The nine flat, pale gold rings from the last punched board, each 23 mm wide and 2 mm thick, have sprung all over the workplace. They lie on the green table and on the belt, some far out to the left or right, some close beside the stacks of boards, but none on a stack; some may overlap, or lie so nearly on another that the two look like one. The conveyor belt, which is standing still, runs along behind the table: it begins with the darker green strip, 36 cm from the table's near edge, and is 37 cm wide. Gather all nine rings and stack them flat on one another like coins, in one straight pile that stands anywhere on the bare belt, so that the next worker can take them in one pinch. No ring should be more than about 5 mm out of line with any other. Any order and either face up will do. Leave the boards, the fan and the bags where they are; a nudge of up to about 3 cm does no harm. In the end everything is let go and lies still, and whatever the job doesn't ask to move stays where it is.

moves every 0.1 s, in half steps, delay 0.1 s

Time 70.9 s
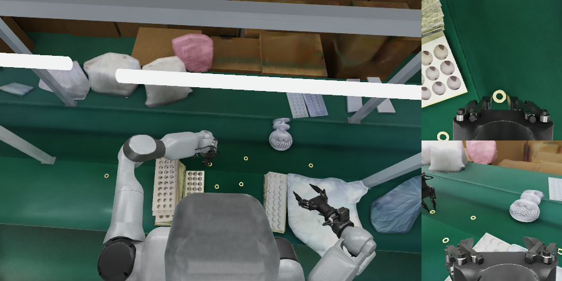C564 R609766314468556577592499539090e574746191 L502818363505600497537501593032e434691328

L500484500500500500506
L500476498
L467458524500486500500
L438442549500470502500
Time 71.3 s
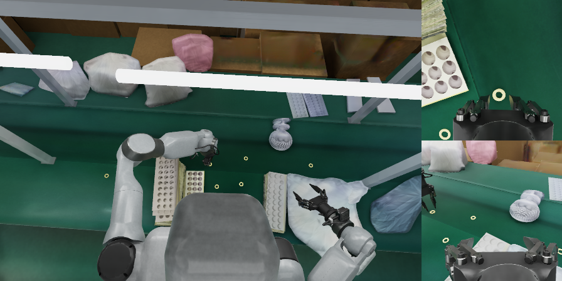C564 R609766314468556577592499539090e574746191 L500813364505600497534501594037e431687328

L421434568500464504500
L427434564500464502500
L427434566502464502500
L423434568502464502500e468456494
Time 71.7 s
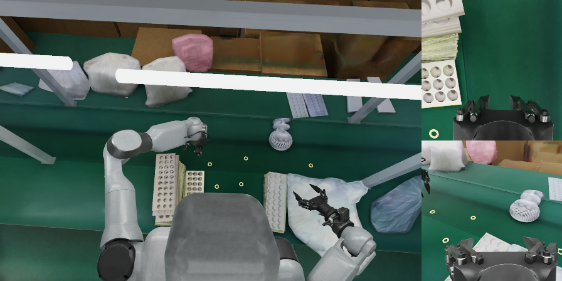C564 R609766314468556577592499539090e574746191 L484800376502600498508502600037e423680327

L425434566500464502500e478454495
L417436568502464504500
L446462545502478504500
L481486517500494502500
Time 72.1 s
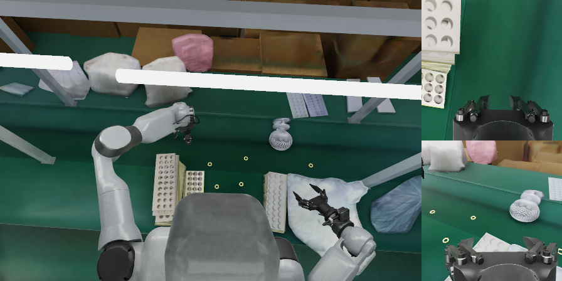C564 R609766314468556577592499539090e574746191 L471789388501600500486500599037e418674326

hold
hold
hold
hold
